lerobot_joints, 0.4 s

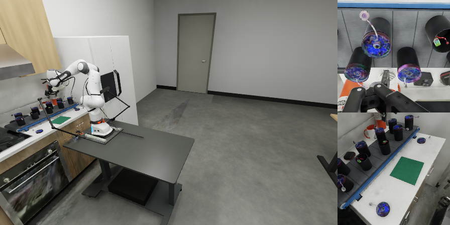R joints 91 -23 -89 -123 -34 141 19, 624 -15 407, 37 3 -93, -3 100 2, 83. Camera -1264 1089 1081, 33 -83 -45, -93 -37 0
{"j1.pos": 90.6, "j2.pos": -22.9, "j3.pos": -88.5, "j4.pos": -122.8, "j5.pos": -33.6, "j6.pos": 140.6, "j7.pos": 19.3, "grip.pos": 100}

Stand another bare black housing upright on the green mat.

{"j1.pos": 104.1, "j2.pos": -17.2, "j3.pos": -97.9, "j4.pos": -127.7, "j5.pos": -34.4, "j6.pos": 146.8, "j7.pos": 29.1, "grip.pos": 100}
